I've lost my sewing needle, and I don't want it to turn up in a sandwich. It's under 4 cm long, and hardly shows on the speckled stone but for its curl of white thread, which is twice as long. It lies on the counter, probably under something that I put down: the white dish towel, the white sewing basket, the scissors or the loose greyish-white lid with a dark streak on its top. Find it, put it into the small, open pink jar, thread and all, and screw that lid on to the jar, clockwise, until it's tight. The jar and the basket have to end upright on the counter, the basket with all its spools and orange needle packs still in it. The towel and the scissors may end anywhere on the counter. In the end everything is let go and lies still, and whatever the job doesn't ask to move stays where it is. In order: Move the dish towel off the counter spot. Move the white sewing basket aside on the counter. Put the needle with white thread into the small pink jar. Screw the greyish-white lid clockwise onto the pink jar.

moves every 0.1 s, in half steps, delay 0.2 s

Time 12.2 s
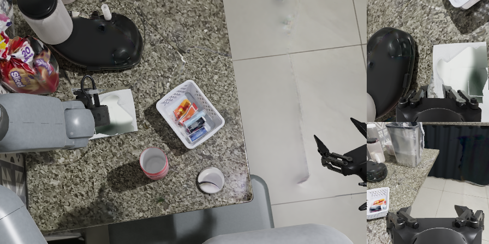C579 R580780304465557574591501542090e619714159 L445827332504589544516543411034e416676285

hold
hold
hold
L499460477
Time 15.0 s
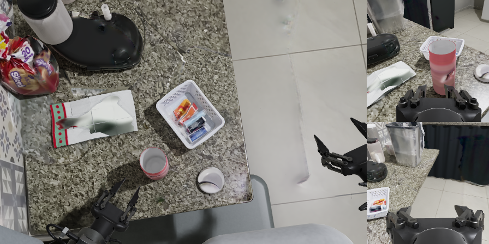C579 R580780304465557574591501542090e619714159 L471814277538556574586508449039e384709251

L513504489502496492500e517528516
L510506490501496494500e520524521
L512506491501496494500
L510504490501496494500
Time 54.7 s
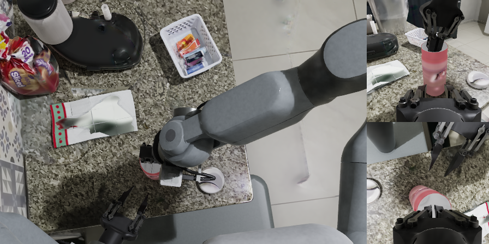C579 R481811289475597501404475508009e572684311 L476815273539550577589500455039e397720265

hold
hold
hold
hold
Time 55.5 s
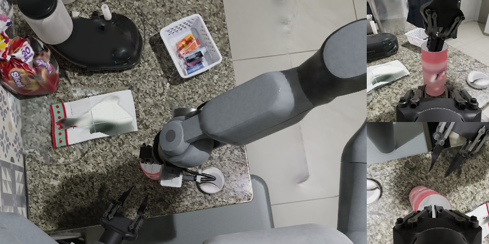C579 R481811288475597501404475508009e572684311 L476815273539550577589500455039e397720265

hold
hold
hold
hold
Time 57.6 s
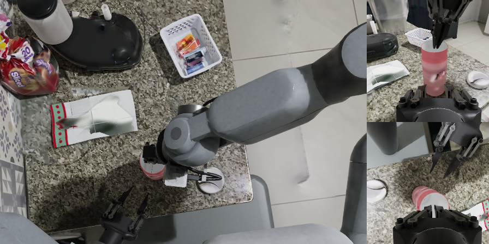C579 R484801287475597500403475507009e577677310 L476815273539550577589500455039e397720265

R569488522482500488500
R569502522482500488500
R569514522480498487500
R567520519480498487500
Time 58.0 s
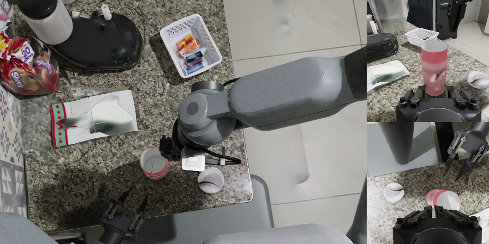C579 R496795287482598488402482506009e587672307 L476815273539550577589500455039e397720265

R554538516484500490500
R544556512484500490500
R542562505484500490500
R527544506492500492500
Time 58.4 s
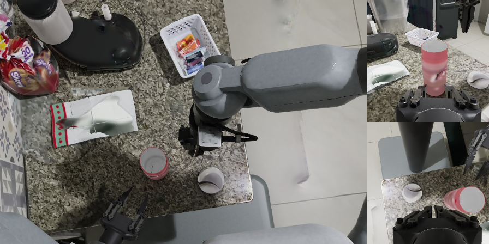C579 R508800290490596475401491504009e591674306 L476815273539550577589500455039e397720265

R521536505493500494500e484514507
R520532502491498494500
R521532505491500494500
R516526504495500497500
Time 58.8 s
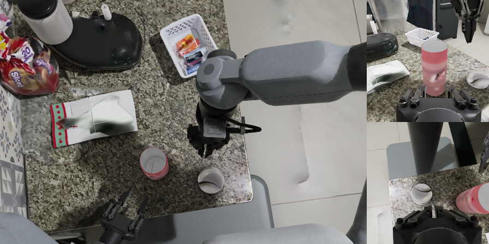C579 R513808290495595468400495503009e589679308 L476815273539550577589500455039e397720265

R514522503495500497500
R512518501
R510516502497500497500
R508514502
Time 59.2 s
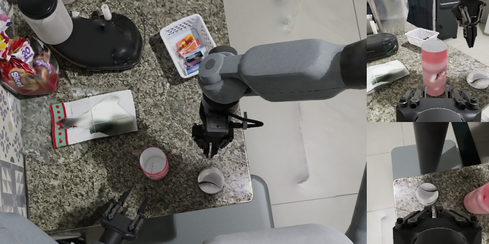C579 R516813291497593464400498503009e587682309 L476815273539550577589500455039e397720265

R507514504497500497500
R508514502
R508512502
R506508499
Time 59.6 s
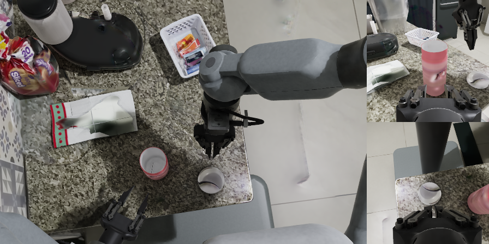C579 R518815291499593462400499502009e587683309 L476815273539550577589500455039e397720265

R502504500
hold
hold
R500506498498502498540 L502500502500500500540
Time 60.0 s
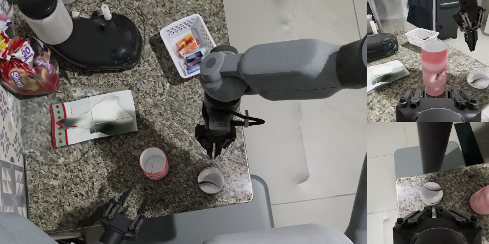C579 R519816291499592462400500502009e586684309 L476815273539550577589500455039e397720265

R501510496498502498540 L503502507500500500540
R500518490500500500540 L506506512500500500539
R501524486500500500540 L506508518500500500520e495500495
R501532478498500498540 L509510525500500500509e492500492
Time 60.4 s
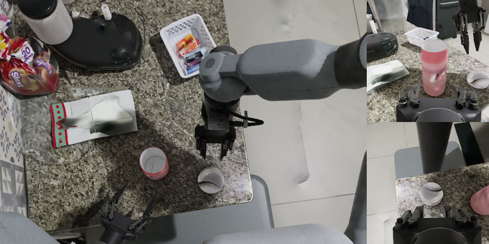C579 R518817291499592462400500502043e586685309 L477816274539550577589500455074e397720266

R502536474498500498528 L508512528
R500542471498500500513 L515516534
R503544470 L518518539
R502530480 L512510527e498500498
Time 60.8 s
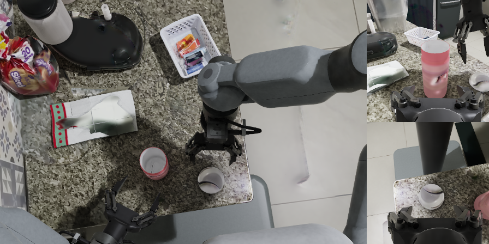C579 R518823287500592461400501502087e584689310 L479818278539550577589500455088e397720266

R502526484 L510504529e487498487
R498528489 L510504529
R501528486 L511502531
R500524490 L511500525e495498495
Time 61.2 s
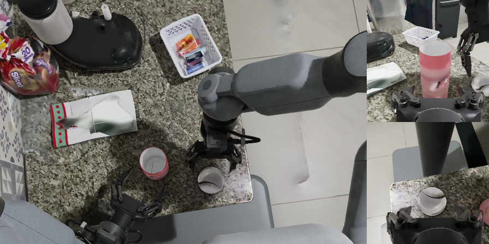C579 R518829283499592461400500503089e583693310 L481820283539551577589500454088e398720267

R500520492 L510500521e492498492
R501518494 L504500517
R501514494 L505500513
R500510498 L504500511
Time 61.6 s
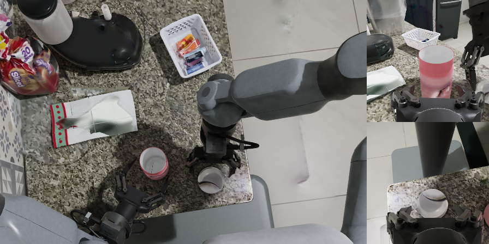C579 R518834281500592461400501502089e582696311 L483820289539550577589500455088e398720267

R500510498 L506500512
R500514498 L506500512
R501514494 L506498512
R501510496 L502500509
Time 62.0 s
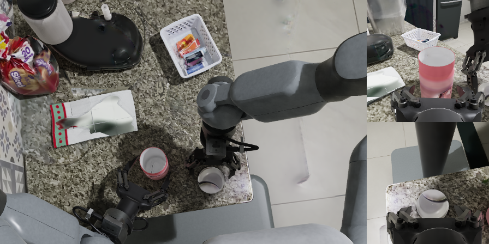C579 R518836280500592461400501502089e581698311 L484820290539550577589500455088e399720267

R500504500 L501500504
hold
hold
hold
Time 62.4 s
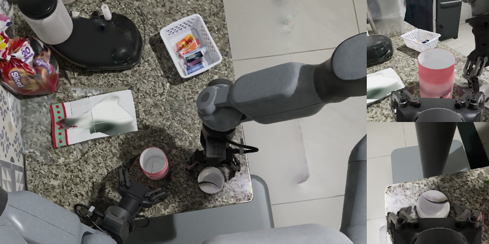C579 R519837279500592461400501502089e581699311 L485820292539550577589500455088e399719268

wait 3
R500500500500502498460 L500500500500500500460
R500500500500502498460 L500500500500500500460
R500500498500500500460 L500500500500500500460
R500500500500500500460 L500500500500500500460
R500500500500500500460 L500500500500500500460
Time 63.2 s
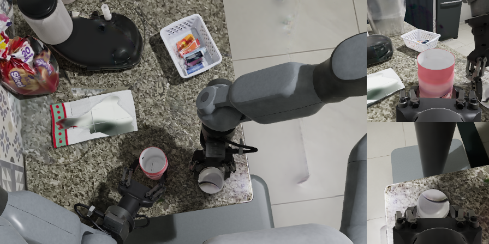C579 R519837280500592461400501503067e581699311 L485820292539550577589500455065e399719268

R500500498500500500460 L500500500500500500460
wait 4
R497458503500504500490
R492414506500510500490
R479390522502520502490
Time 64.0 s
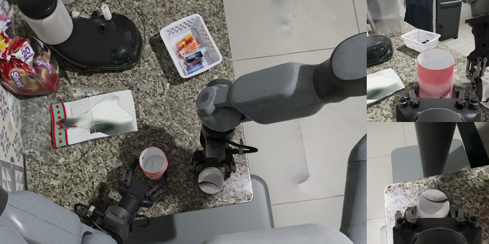C579 R519836279500592461400502504067e582698311 L485820292539550577589500455065e399719268

R473390529503528503490
R473392531503530503490
R473392529502530502490e538424478
R465398537502530502490e525432481
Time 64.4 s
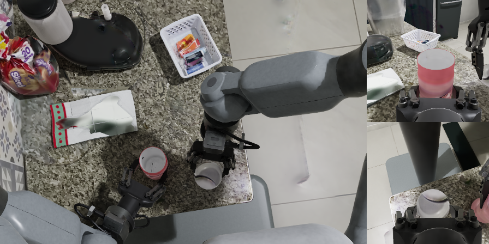C579 R515817281494592461402502519067e589686309 L485820292539550577589500455065e399719268

R458406548504530501490
R447438552504522501490
R443466553503514503490
R448484550502510500490
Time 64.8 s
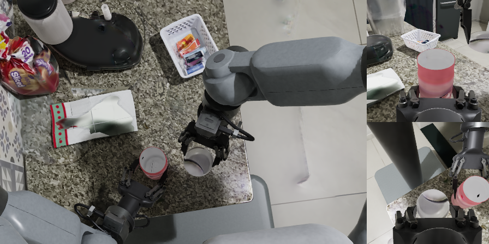C579 R508799288486592463408501540067e593675306 L485820292539550577589500455065e399719268

R466490531
R472494524500504500490
R472494522500504500490
R472494524502504500490
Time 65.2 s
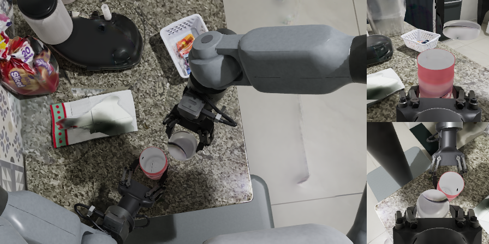C579 R500795295483592465411501545067e588674307 L485820292539550577589500455065e399719268

R477494521500504500490
R482496516
R484498515500502500490
R485496511
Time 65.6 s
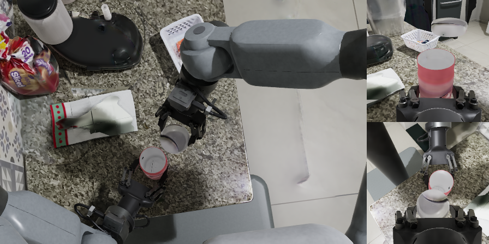C579 R496794299482592466412501548067e585675308 L485820292539550577589500455065e399719268

R486496509500502500490
R486496509
R488498509502502500490
R490498508
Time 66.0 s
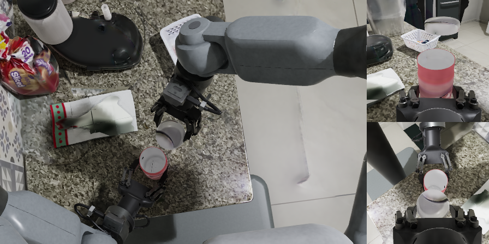C579 R493794301482592466413501549067e583675308 L485820292539550577589500455065e399719268

R493498505
R495498505
R497498503
R498498502
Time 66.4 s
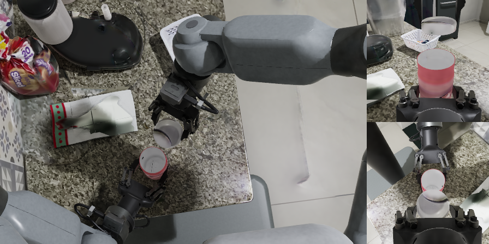C579 R492794302482592467413501549067e582675309 L485820292539550577589500455065e399719268

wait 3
R483502476
R468508452
R471508446
R473508447498498502490
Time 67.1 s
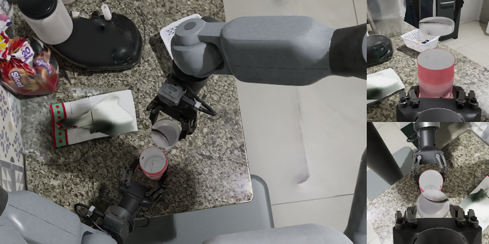C579 R490794301481593467414500551067e581675309 L485820292539550577589500455065e399719268

R473508449
R473508447
R485516468
R495522487
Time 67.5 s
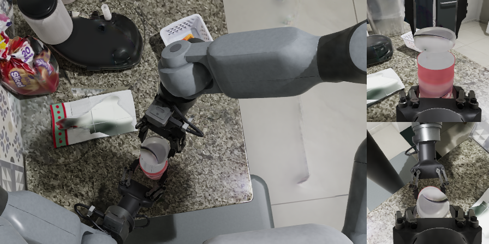C579 R484796291480592467414500551067e578677310 L485820292539550577589500455065e399719268

R503524497
R502522500e503530505
R502520500e505530503
R500518498
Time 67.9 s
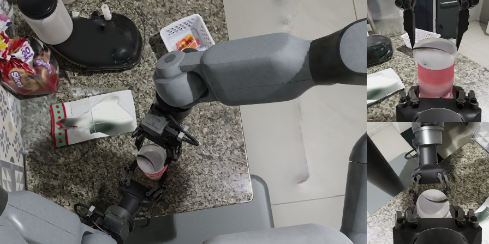C579 R483799288481592466413500550067e575679310 L485820292539550577589500455065e399719268

R500516502
R500514502
R500512502
R500508502
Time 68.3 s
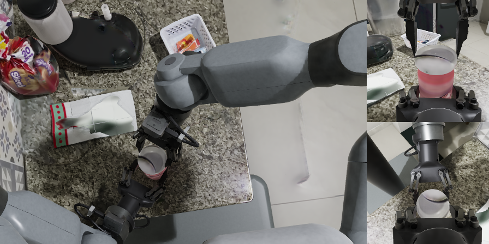C579 R483802288481592466413500550067e576683311 L485820292539550577589500455065e399719268

R500506502500508500490e514518501
R500504502500516500490e523520499
R500502502500526500490
R502502502500532500490
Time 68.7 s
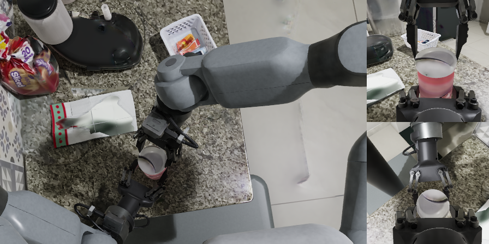C579 R483803288480592467415501553067e577685311 L485820292539550577589500455065e399719268

R502502500500536502490
R502502500500538502490
R502502500500538500490
R502502500500538500490e524502493
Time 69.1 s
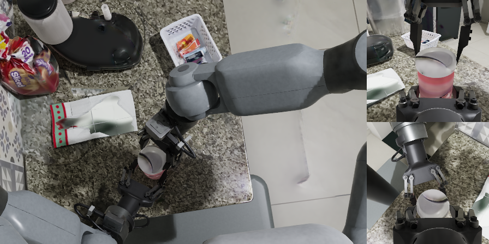C579 R483803288473592472430501571067e584688310 L485820292539550577589500455065e399719268

R500502500502538500490e520494494
R502502500502536500490
R502502500502536500490
R502502500500538502490e515506495
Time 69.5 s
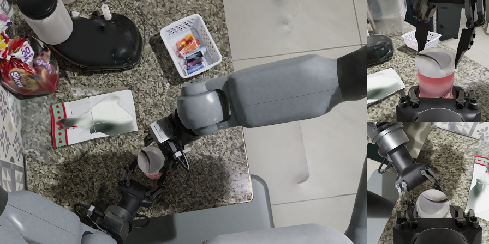C579 R483803288466592481452501588067e589689309 L485820292539550577589500455065e399719268

R502504500500538502490e509498498
R503502503502538500490
R502502500502538498490
R502504500500538500490e498508502
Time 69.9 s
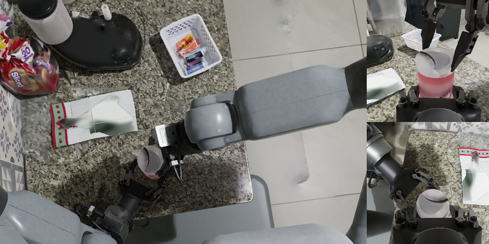C579 R483803288462592490478501598067e592691308 L485820292539550577589500455065e399719268

R502504500500536500490e489498504
R502504500502536498490
R502504500502536498490
R502504500502538500490e469492509
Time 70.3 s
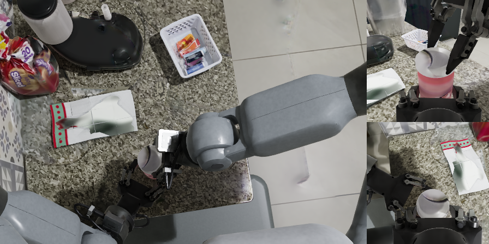C579 R483803288461592501506501600067e592694308 L485820292539550577589500455065e399719268

R502504502500536500490e460478512
R502502502502532498490
R502502502502530498490
R502504502502528498490
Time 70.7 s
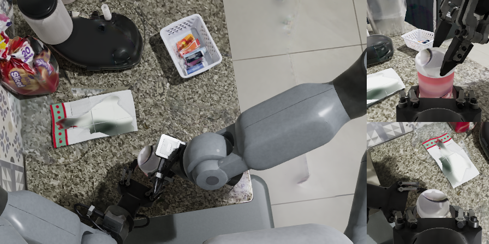C579 R483803287463592511533502594067e587694309 L485820292539550577589500455065e399719268

R500504502502524500490e476512505
R499504504500522500490e479510503
R501504506500520500490
R500502508502520500490
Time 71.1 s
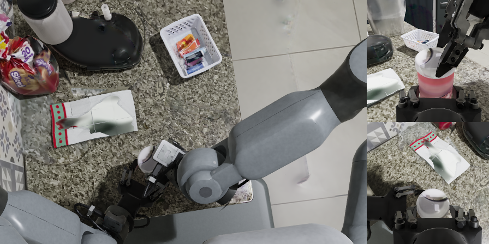C579 R483803287466592519550501587067e583697310 L485820292539550577589500455065e399719268

R498502508502514500490
R498502510502506500490
R498502510
R498502510
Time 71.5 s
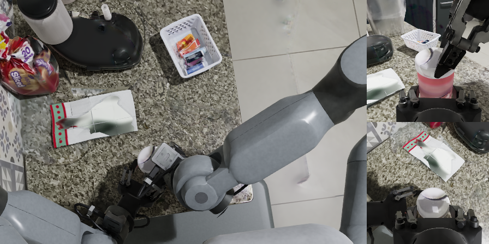C579 R483803286468592522558501582066e580699311 L485820292539550577589500455065e399719268

R498502510
R498502510
R498502510
R498502510
R498502510
R498502510
R498502510
R498502510
R498502510
R499500506500502500525 L500500500500500500525
R500498502500500500525 L500500500500500500525
R500498502502500500522 L500500500500500500522
R498498500502500500507 L493502505500500502507
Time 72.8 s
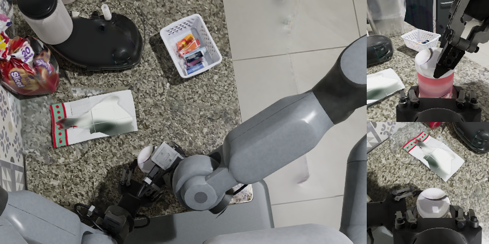C579 R483803287468592522558501581075e580699311 L485820292539550577589500454074e399719268

R505484495 L485498486
R510468490 L476492470
R515452489 L472490451
R514450491 L473490449
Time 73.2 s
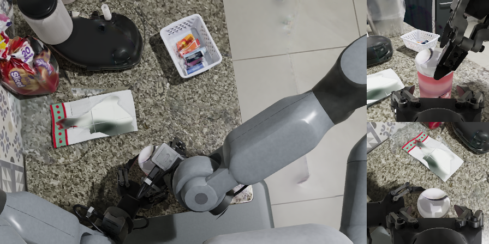C579 R484802286468592522558500581089e581698311 L484819290540550577589500454088e398719267

R514456493 L476492453e479500475
R512464494 L480494463
R509470496 L484494470
R507476495 L487496477
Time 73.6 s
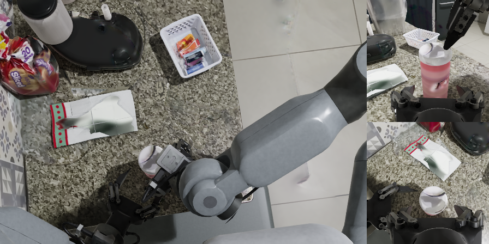C579 R486794284468592522558500581089e583694310 L480817282540550577589500454088e394718263

R507480497 L490496481
R507484497 L489498483
R504486499 L491498486
R504486499 L492498488
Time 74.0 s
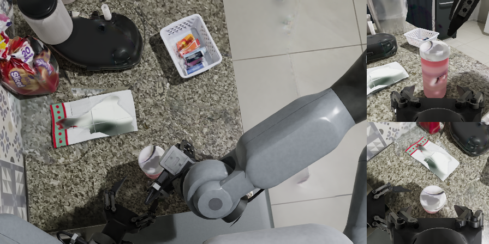C579 R488789283468592522558500581089e586691310 L477816277540550577589500454088e392718261

R504486499 L492498488
R504488499 L492498488e505502505
R504492499 L494500490
R502496498 L499500496
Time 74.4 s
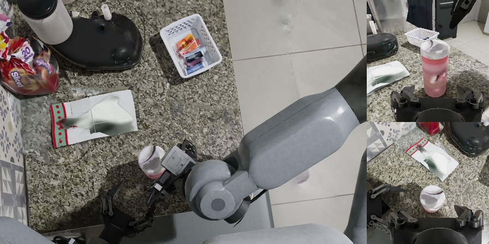C579 R489787283468592522558500581089e587689310 L476815274539550577589500454088e392718260

hold
hold
hold
hold
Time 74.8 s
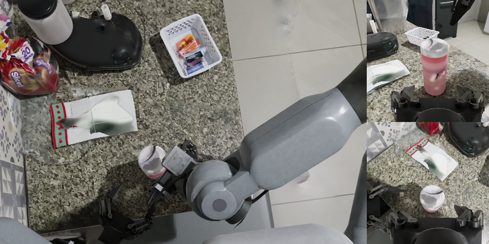C579 R489786283468592523558500581089e587689309 L476815273539551577589500454088e393718261

hold
hold
hold
hold
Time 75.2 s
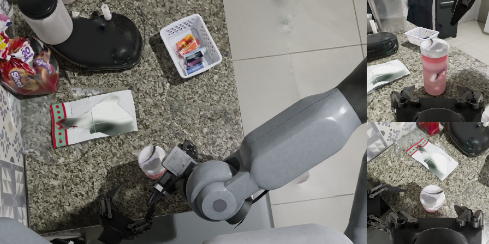C579 R489786283468592523558500581089e587689309 L476815273539551577589500454088e393718261

hold
hold
hold
hold
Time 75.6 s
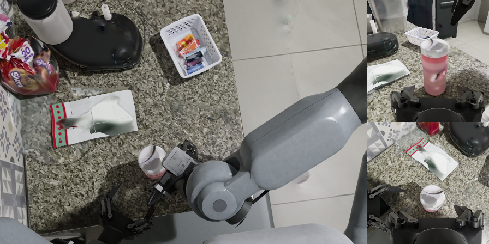C579 R489786283468592523558500581089e587689309 L476815273539551577589500454088e393718261

hold
hold
hold
hold
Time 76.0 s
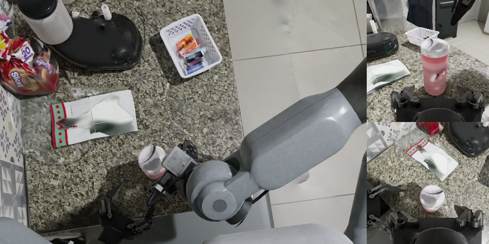C579 R489786283468592523558500581089e587689309 L476815273539551577589500454088e393718261

done
